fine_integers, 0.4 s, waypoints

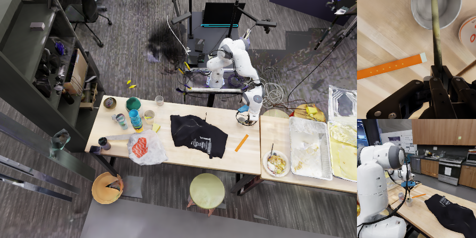R 526 242 135, 11 8 -99, -56 83 1, 11. Camera 1412 -373 1897, -47 0 -88, 0 100 0
52625,24213,13505,-8808,28816,698,1053

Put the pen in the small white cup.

52348,24062,13305,-8864,28771,700,9
